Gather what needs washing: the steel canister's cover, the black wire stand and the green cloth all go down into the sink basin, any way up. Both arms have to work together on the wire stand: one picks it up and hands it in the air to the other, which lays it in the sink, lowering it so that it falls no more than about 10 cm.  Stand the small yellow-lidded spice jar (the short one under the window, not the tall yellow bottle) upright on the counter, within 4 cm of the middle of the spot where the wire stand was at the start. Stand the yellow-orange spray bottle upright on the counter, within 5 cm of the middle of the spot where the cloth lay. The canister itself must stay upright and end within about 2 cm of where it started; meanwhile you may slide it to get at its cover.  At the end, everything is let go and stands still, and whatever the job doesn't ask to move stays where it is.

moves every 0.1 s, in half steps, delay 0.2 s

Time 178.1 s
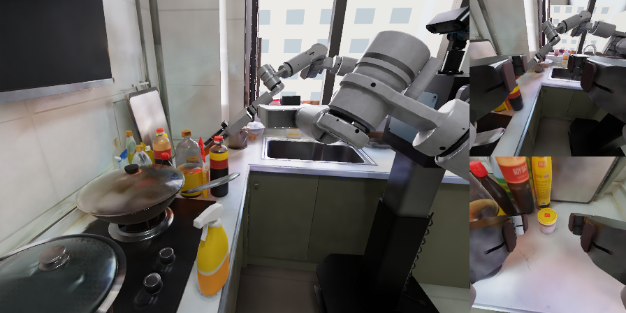C523 R465605524424564503505501600101e604495566 L537537433499514599600500501101e605545287

hold
hold
hold
hold
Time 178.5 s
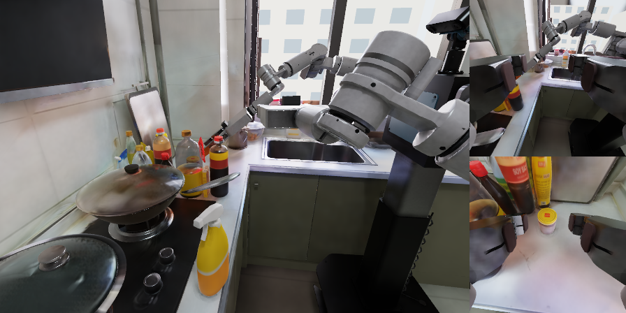C523 R465605524424564503505501600101e604495566 L537537433499514599600500501101e605545287

hold
hold
hold
hold
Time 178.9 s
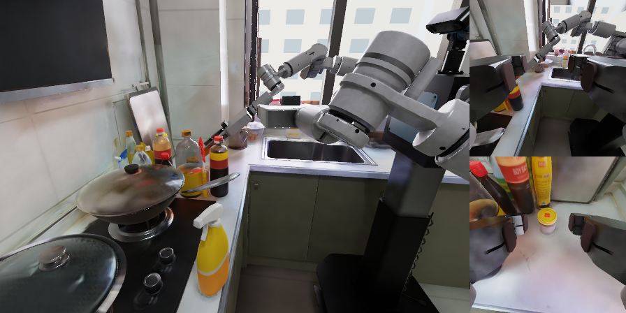C523 R465605524424564503505501600101e604495566 L537537433499514599600500501102e605545287

hold
hold
hold
hold
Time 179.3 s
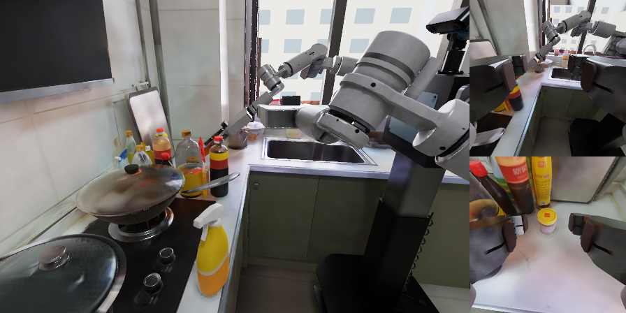C523 R465605524424564503505501600101e604495566 L537537433499514599600500501101e605545287

hold
hold
hold
hold
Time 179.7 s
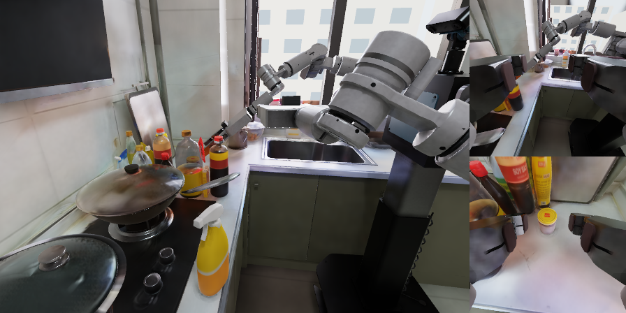C523 R465605524424564503505501600101e604495566 L537537433499514599600500501101e605545287

hold
hold
hold
hold
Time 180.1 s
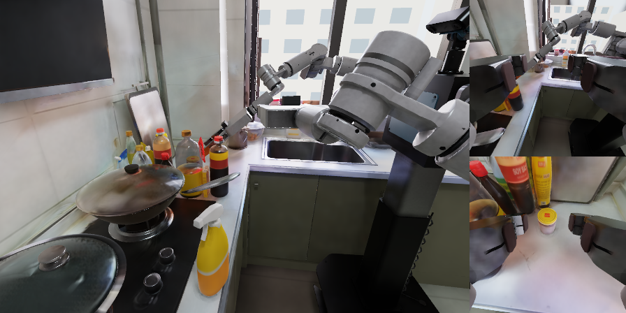C523 R465605524424564503505501600101e604495566 L537537433499514599600500501101e605545287

hold
hold
hold
hold
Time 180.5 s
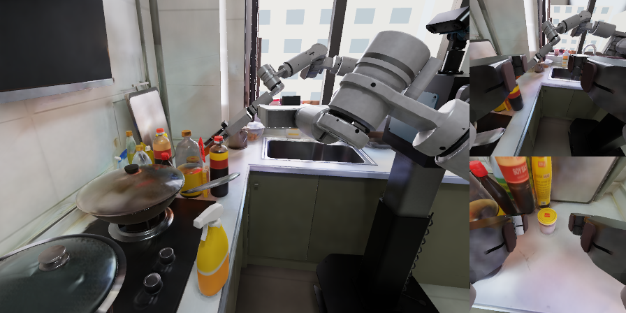C523 R465605524424564503505501600101e604495566 L537537433499514599600500501101e605545287

hold
hold
hold
hold
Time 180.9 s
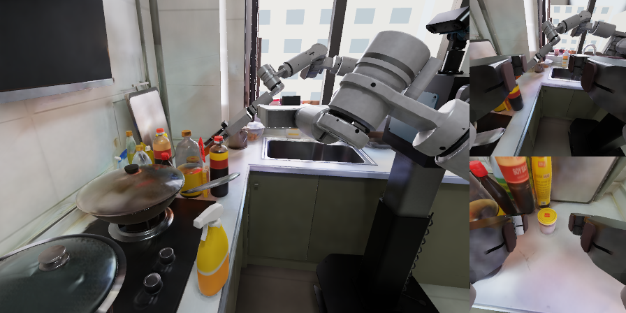C523 R465605524424564503505501600101e604495566 L537537433499514599600500501101e605545287

hold
hold
hold
hold
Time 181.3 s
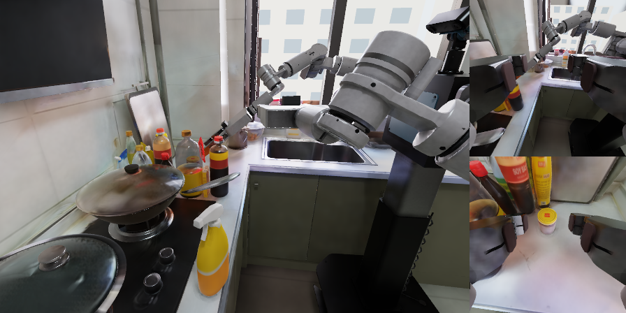C523 R465605524424564503505501600101e604495566 L537537433499514599600500501101e605545287

hold
hold
hold
hold
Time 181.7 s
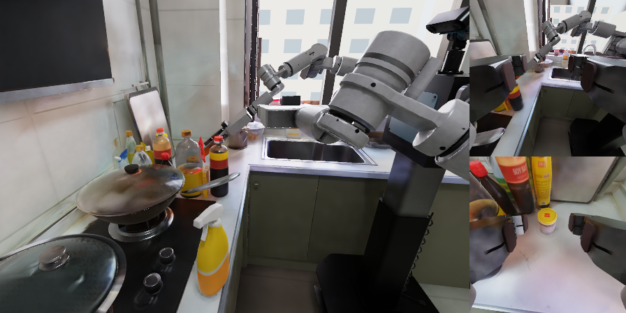C523 R465605524424564503505501600101e604495566 L537537433499514599600500501101e605545287

hold
hold
hold
hold
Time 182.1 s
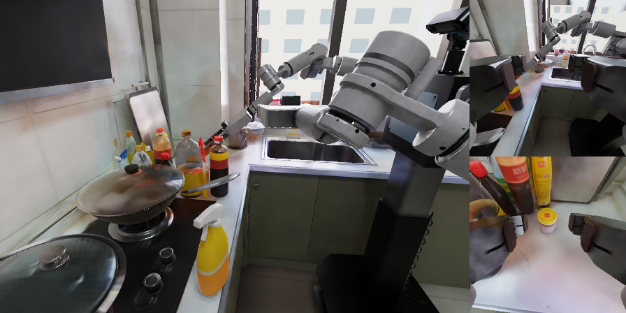C523 R465605524424564503505501600101e604495566 L537537433499514599600500501101e605545287

hold
hold
hold
hold
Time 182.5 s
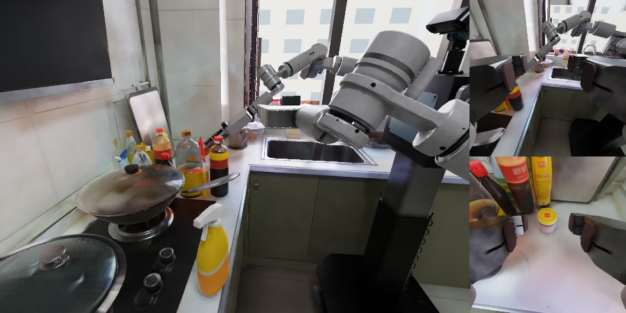C523 R465605524424564503505501600101e604495566 L537537433499514599600500501101e605545287

hold
hold
hold
hold
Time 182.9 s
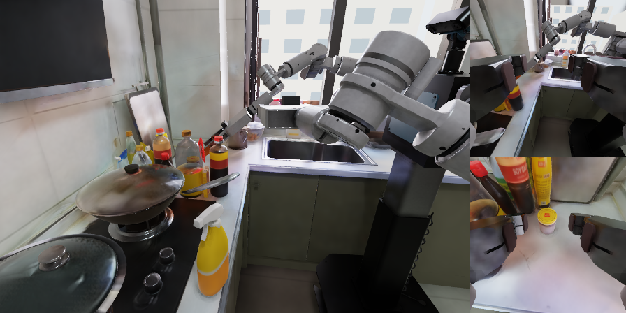C523 R465605524424564503505501600101e604495566 L537537433499514599600500501101e605545287

hold
hold
hold
hold
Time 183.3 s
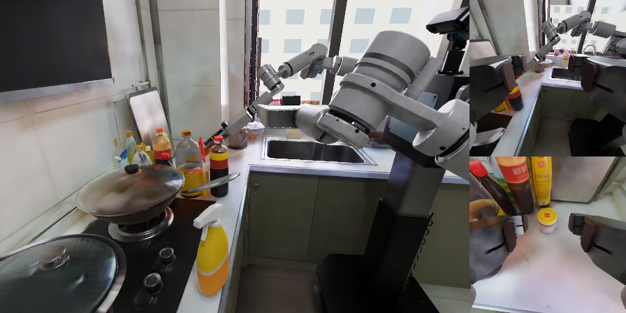C523 R465605524424564503505501600101e604495566 L537537433499514599600500501102e605545287

hold
hold
hold
hold
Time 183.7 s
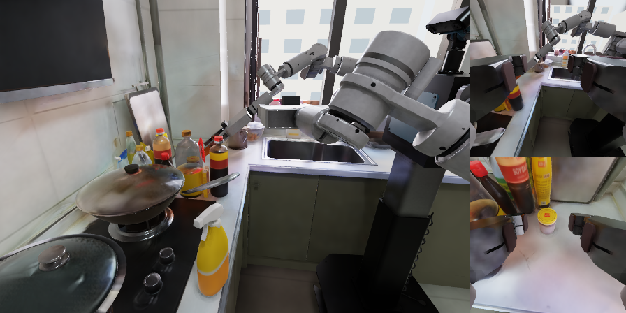C523 R465605524424564503505501600101e604495566 L537537433499514599600500501101e605545287

hold
hold
hold
hold
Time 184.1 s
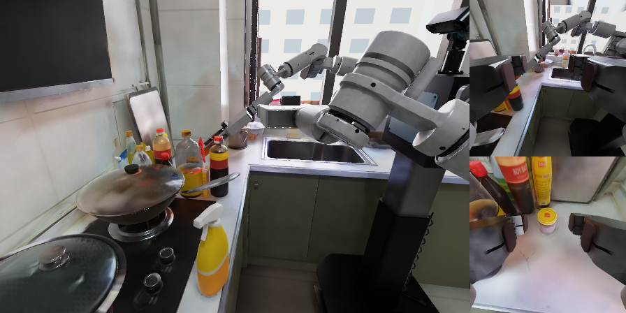C523 R465605524424564503505501600101e604495566 L537537433499514599600500501101e605545287

hold
hold
hold
hold
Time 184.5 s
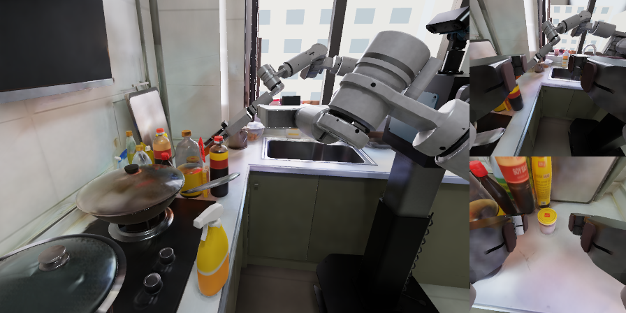C523 R465605524424564503505501600101e604495566 L537537433499514599600500501102e605545287

hold
R500502498e500500500
R505508489496496499500e501498504
R509516475492490498500e504494511
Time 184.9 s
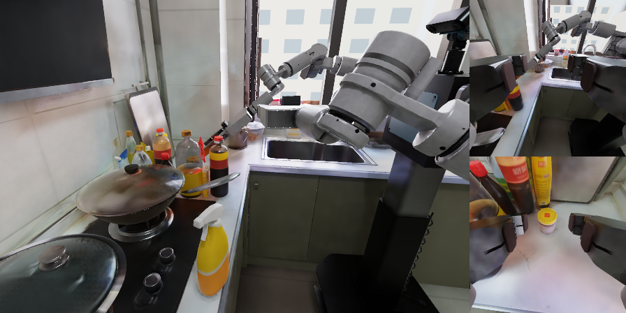C523 R465605524424564503505501600101e604495567 L537537433499514599600500501101e605545287

R513522470492486500500e507492516
R517522467488484499500e508492518
R522524464484484499500e509490523
R523516470481486502500e511490525
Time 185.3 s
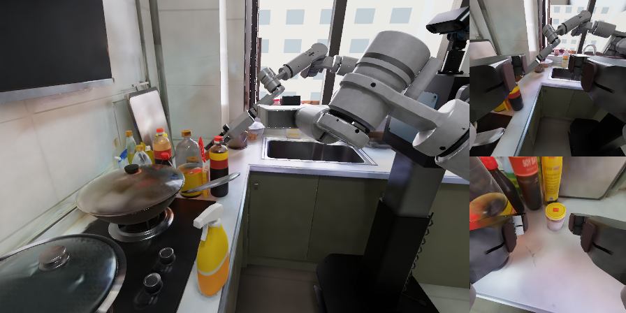C523 R467609517424565493497507600101e605494569 L537537433499514599600500501101e605545287

R526510475479486504500e514488530
R524498485479488504500e516488532
R519486498478490507500e516488532
R512472513475494511500e518488532
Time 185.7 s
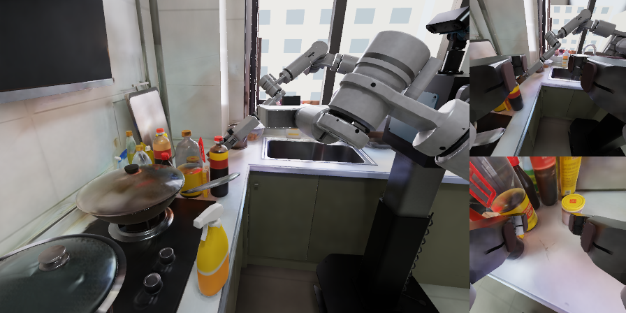C523 R472611509425561474485522596101e607492574 L537537433499514599600500501102e605545287

R508464530477500511500e517492536
R501454543479504514500e517492534
R496448554480504516500e516492528
R495446562482506517500e515492526
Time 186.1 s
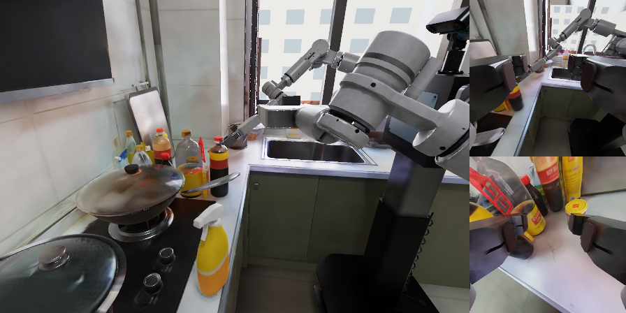C523 R474604511422549462479538590101e610490581 L537537433499514599600500501101e605545287

R494450564486508515500e513494523
R495458558489508512500e512496521
R496468546494508509500e509496514
R498480528497504505500e507498508
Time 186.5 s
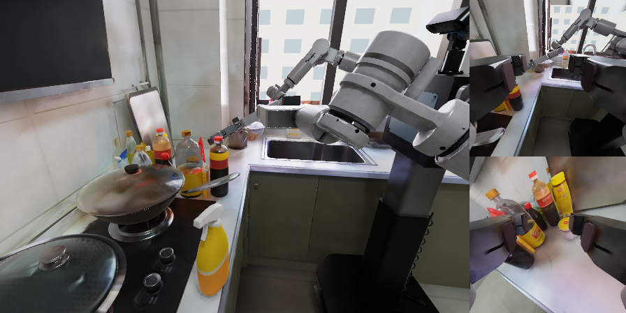C523 R473593523415534460478546586101e613489586 L537537433499514599600500501101e605545287

R502494511e502500502
hold
hold
hold
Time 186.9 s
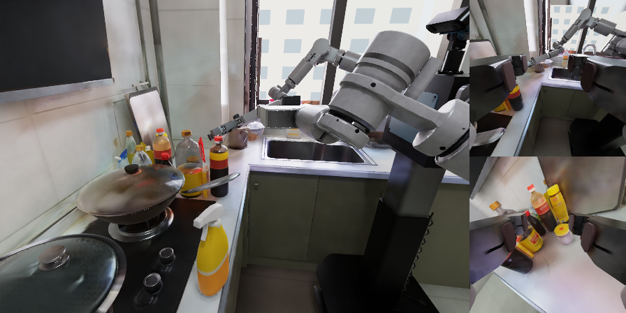C523 R473589528413530462479547586101e614488588 L537537433499514599600500501101e605545287

hold
hold
hold
hold
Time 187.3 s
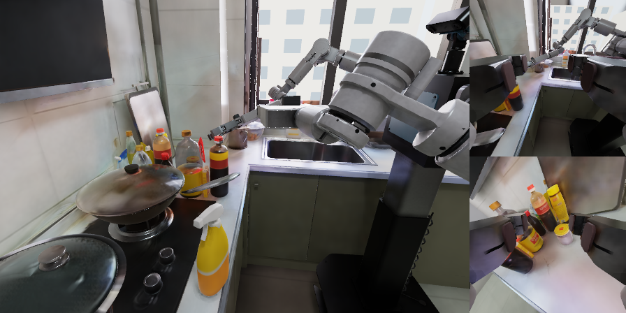C523 R473589528413530462479547586101e614488588 L537537433499514599600500501101e605545287

hold
hold
R501500496e498502498
R505504485496500501500e493506492
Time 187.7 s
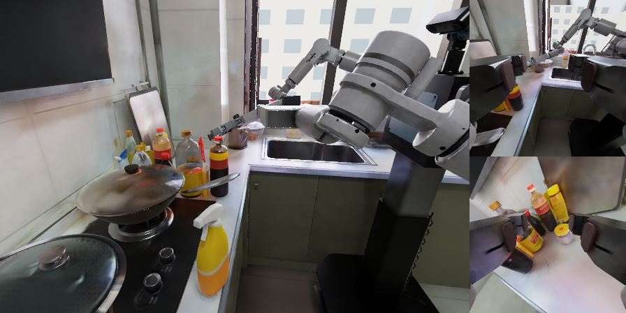C523 R473589528413530462479547586101e614488588 L537537433499514599600500501101e605545287

R510506472489500502500e486512487
R516510465485502503500e481518482
R520514463483504504500e478524477
R525516469483506504500e475528472
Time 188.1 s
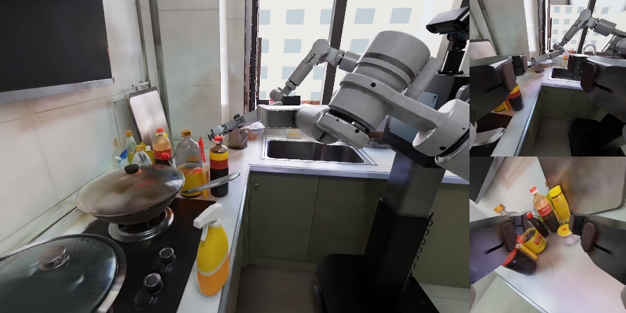C523 R474588525412526461479552583101e613490586 L537537433499514599600500501101e605545287

R527516479482510506500e474532468
R526518495484514509500e471538465
R529522517486518509500e472542461
R532522540490522510500e472542459
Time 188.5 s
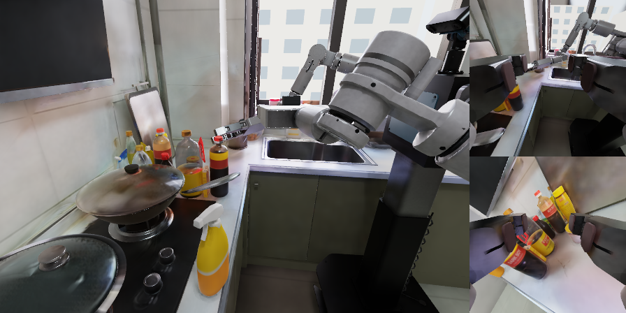C523 R478590521408516464481562576101e607496580 L537537433499514599600500501101e605545287

R536522559498524510500e474544458
R543520575504528511500e476546458
R551514585507530514500e478552458
R560512589514528513500e480552459
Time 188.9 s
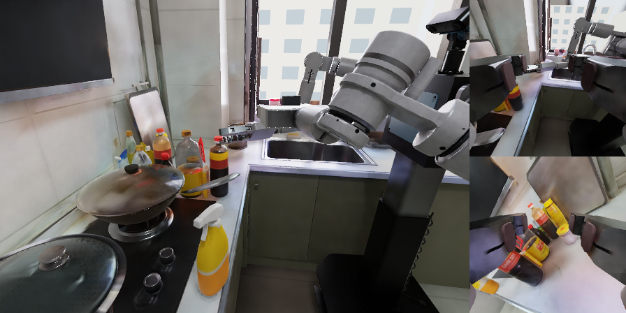C523 R484592532402506480488565575101e602505572 L537537433499514599600500501101e605545287

R567504588520526512500e484546460
R568494582522526511500e488544461
R569486570524522511500e490542463
R565480557524518511500e493538468
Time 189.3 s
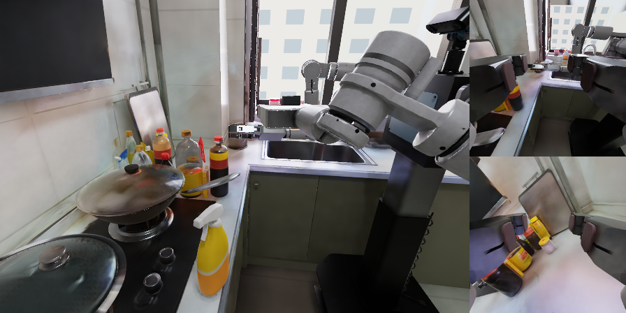C523 R497592552400495502499555583101e598515564 L537537433499514599600500501101e605545287

R558480543525516509500e496534472
R549480529521512507500e496524479
R537484518516508503500e499516485
R520492511510504502500e500508492
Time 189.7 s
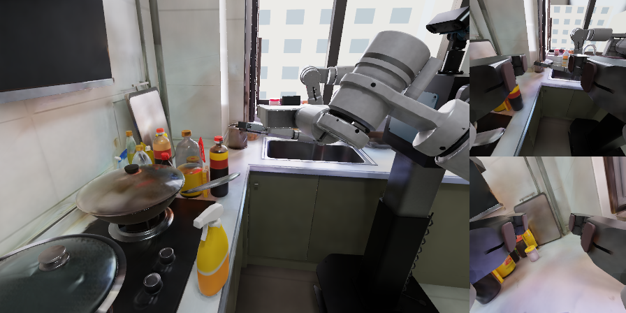C523 R510587564402486514507540591101e596523557 L537537433499514599600500501101e605545287

R507498504e499504496
hold
hold
hold
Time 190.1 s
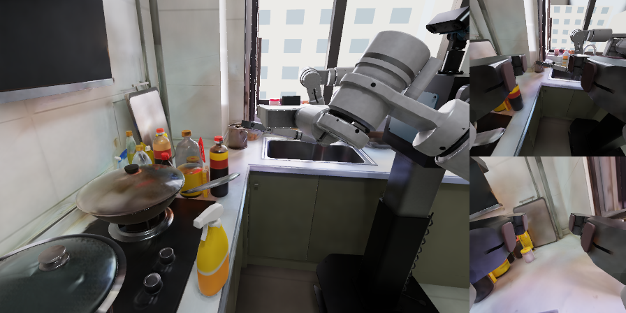C523 R514585566403483516509535593101e596525555 L537537433499514599600500501102e605545287

hold
hold
hold
hold
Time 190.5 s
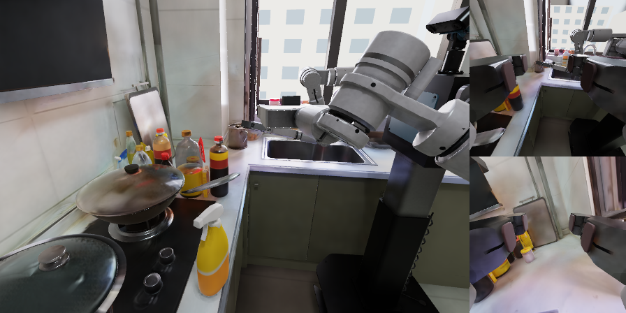C523 R514585566403483516509535593101e596525555 L537537433499514599600500501101e605545287

hold
hold
hold
hold
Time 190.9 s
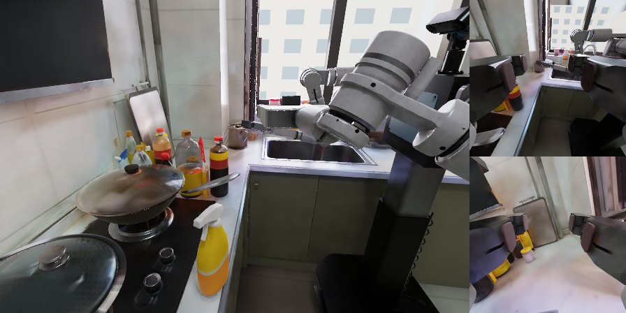C523 R514585566403483516509535593101e596525555 L537537433499514599600500501101e605545287

hold
R502514509500500498500e500506500
R513552536504502491500e499526496
R525598571510504484500e498554489
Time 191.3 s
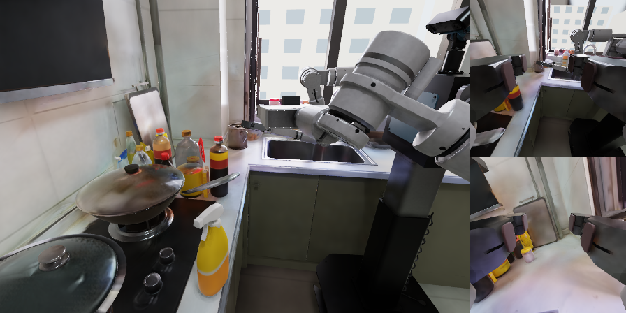C523 R514586566403483516510534593101e596526555 L537537433499514599600500501101e605545287

R540628601515504479500e499582484
R553638622519504478500e504600480
R559630634521504478500e512612480
R557610633523502478500e521614480
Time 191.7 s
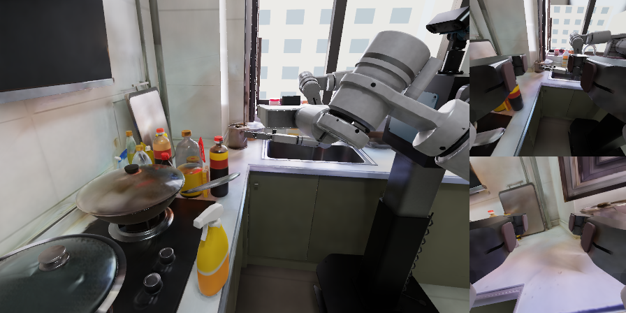C523 R520607584402494518516525595101e596538553 L537537433499514599600500501101e605545287

R549582625522498482500e527612481
R535556604518494485500e532606482
R522536578515492489500e534592485
R509518553513492495500e534576487
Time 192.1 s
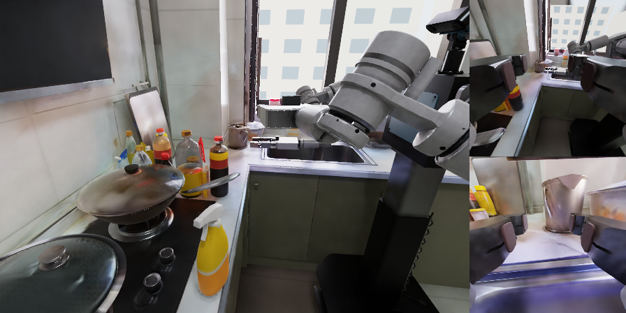C523 R531627612402505519520509598101e600561549 L537537433499514599600500501101e605545287

R503510531509494496500e527556489
R501506515505496497500e516532493
R499502504e507514497
hold
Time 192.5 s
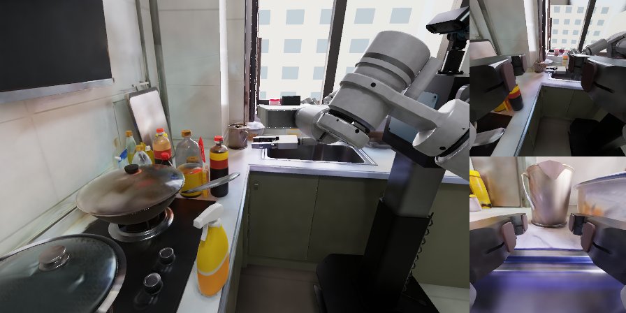C523 R533631622401508515515500599101e606575547 L537537433499514599600500501101e605545287

hold
hold
hold
hold
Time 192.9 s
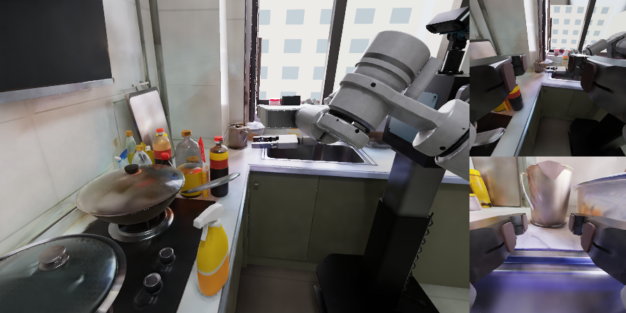C523 R533631623401508515515500599101e607576546 L537537433499514599600500501102e605545287

hold
hold
hold
hold
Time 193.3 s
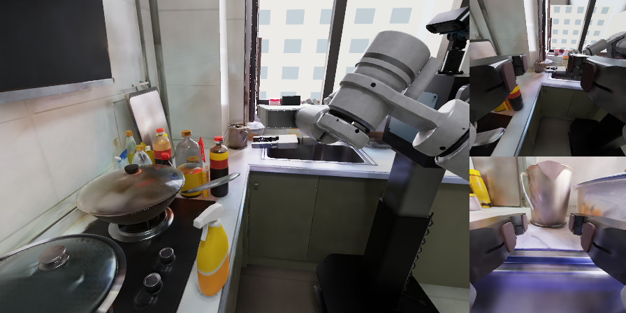C523 R533631623401508515515500599101e607576546 L537537433499514599600500501101e605545287

hold
hold
hold
hold
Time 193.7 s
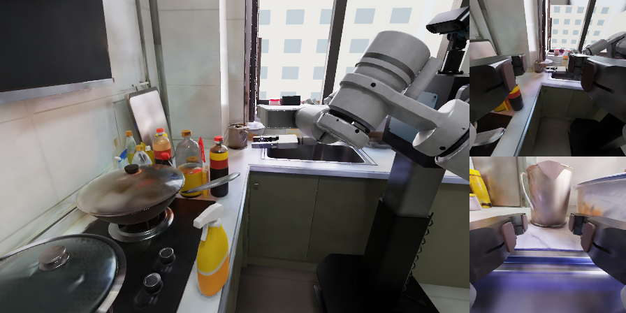C523 R533631623401508515515500599101e607576546 L537537433499514599600500501101e605545287

hold
hold
hold
hold
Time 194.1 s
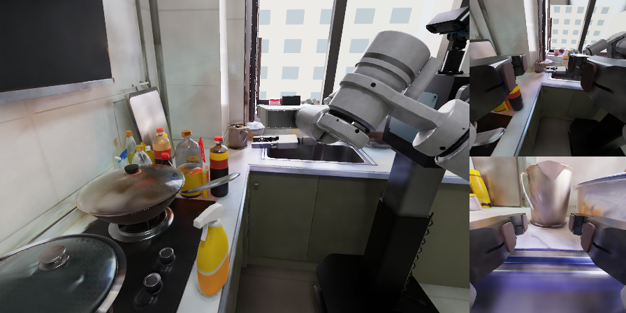C523 R533631623401508515515500599101e607576546 L537537433499514599600500501102e605545287

hold
hold
hold
hold
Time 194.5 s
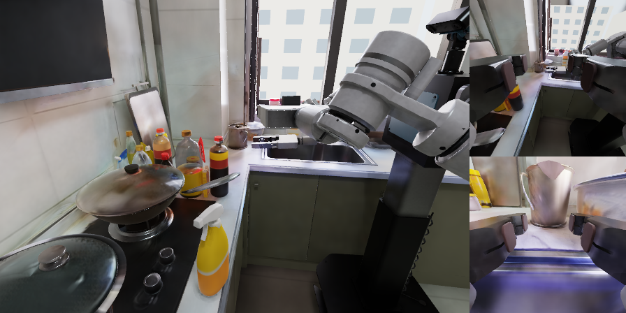C523 R533631623401508515515500599101e607576546 L537537433499514599600500501101e605545287

hold
hold
hold
hold
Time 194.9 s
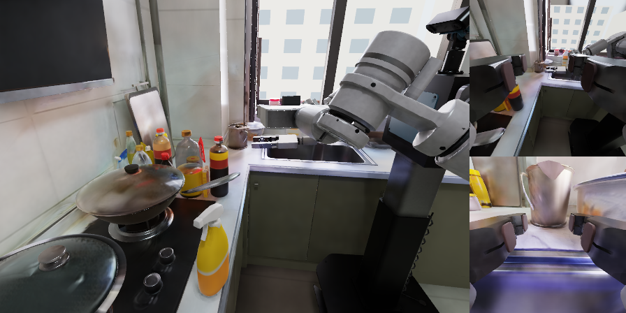C523 R533631623401508515515500599101e607576546 L537537433499514599600500501101e605545287

hold
hold
hold
hold
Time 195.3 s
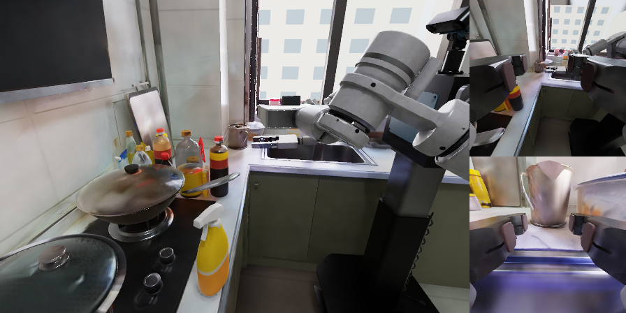C523 R533631623401508515515500599101e607576546 L537537433499514599600500501101e605545287

hold
hold
hold
hold
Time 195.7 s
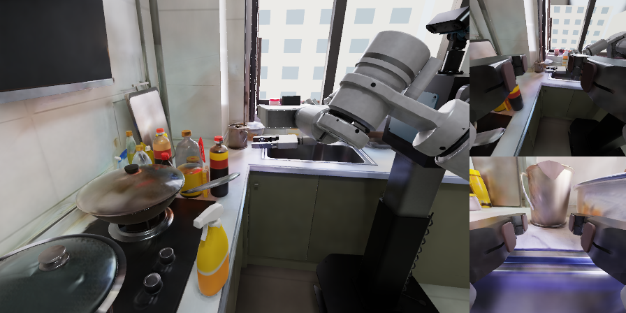C523 R533631623401508515515500599101e607576546 L537537433499514599600500501101e605545287

hold
hold
hold
hold
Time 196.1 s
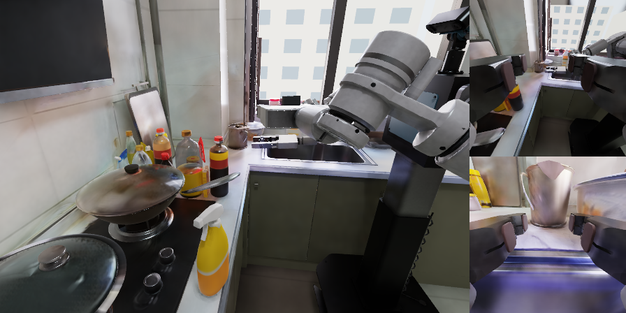C523 R533631623401508515515500599101e607576546 L537537433499514599600500501101e605545287

hold
hold
hold
hold
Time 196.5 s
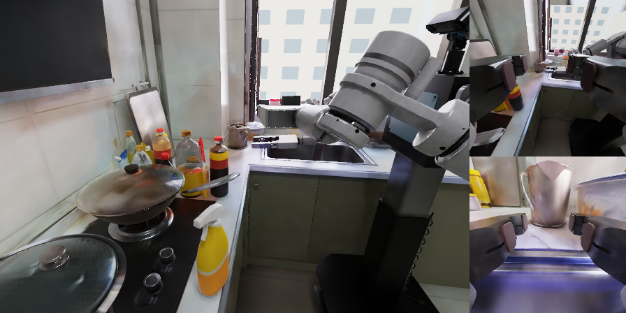C523 R533631623401508515515500599101e607576546 L537537433499514599600500501101e605545287

hold
hold
hold
hold
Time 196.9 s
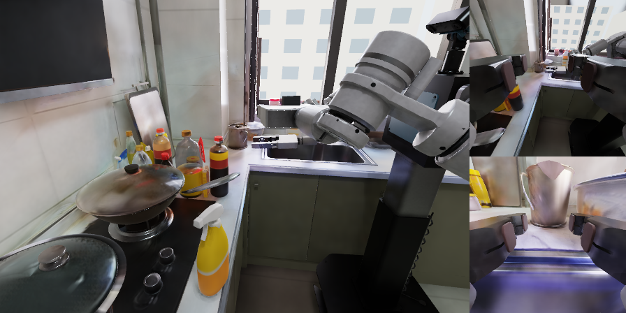C523 R533631623401508515515500599101e607576546 L537537433499514599600500501101e605545287

hold
hold
hold
hold
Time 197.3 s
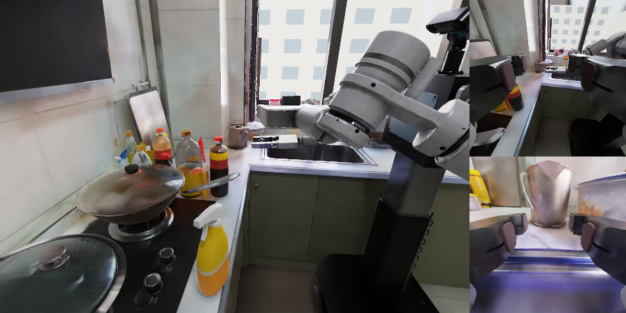C523 R533631623401508515515500599101e607576546 L537537433499514599600500501101e605545287

hold
hold
hold
hold
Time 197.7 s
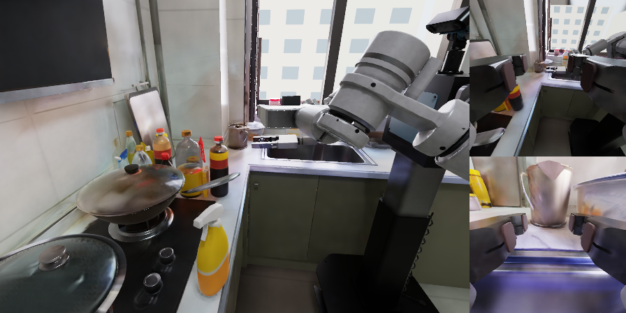C523 R533631623401508515515500599101e607576546 L537537433499514599600500501101e605545287

hold
hold
hold
hold
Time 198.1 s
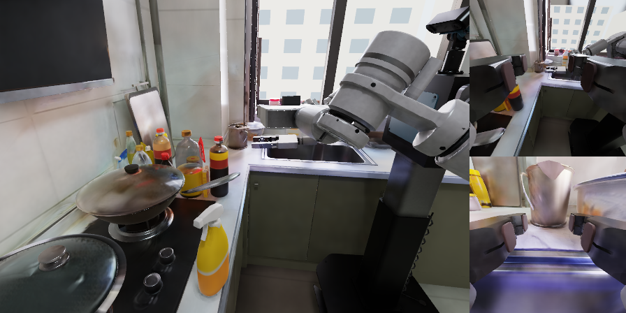C523 R533631623401508515515500599101e607576546 L537537433499514599600500501101e605545287

hold
hold
hold
hold
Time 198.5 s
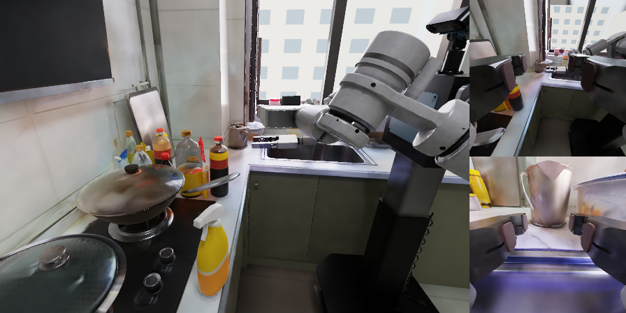C523 R533631623401508515515500599101e607576546 L537537433499514599600500501102e605545287

hold
hold
hold
hold
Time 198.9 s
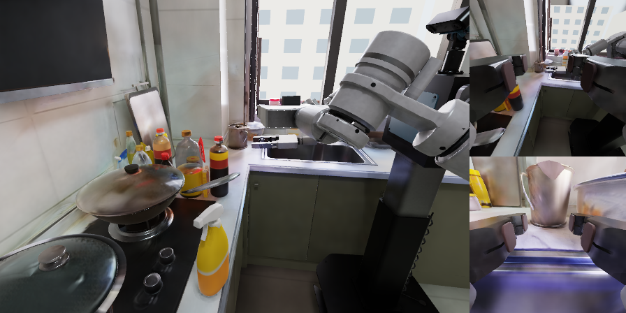C523 R533631623401508515515500599101e607576546 L537537433499514599600500501101e605545287

hold
hold
hold
R489502506500494502500
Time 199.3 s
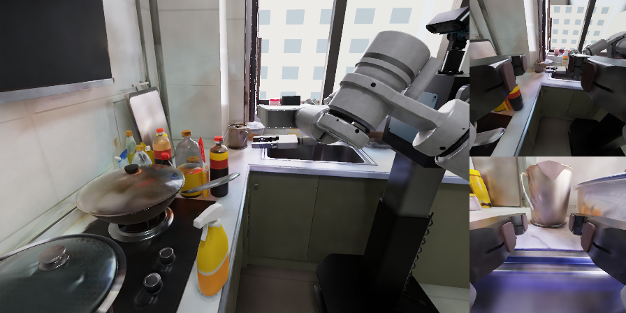C523 R533631623401508515515500599101e607576547 L537537433499514599600500501101e605545287

R479504512500486502500
R478504516500486500500
R478504516500486500500e504510556
R478502516500486502500e506512559
